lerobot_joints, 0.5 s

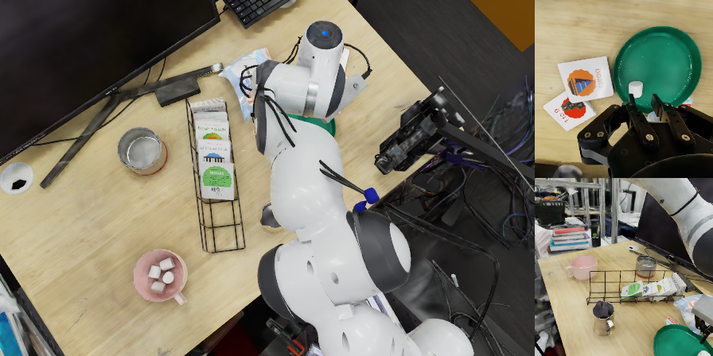R joints 6 42 -43 -102 38 129 -53, 554 -344 85, 0 0 -100, 4 100 0, 33. Camera 327 44 1170, 14 -15 -98, -71 -71 1
{"j1.pos": 6.2, "j2.pos": 42.3, "j3.pos": -43.3, "j4.pos": -101.5, "j5.pos": 37.8, "j6.pos": 128.7, "j7.pos": -53.2, "grip.pos": 38}

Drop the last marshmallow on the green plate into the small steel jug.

{"j1.pos": 5.9, "j2.pos": 43.3, "j3.pos": -43.0, "j4.pos": -100.6, "j5.pos": 38.0, "j6.pos": 128.9, "j7.pos": -52.6, "grip.pos": 37}
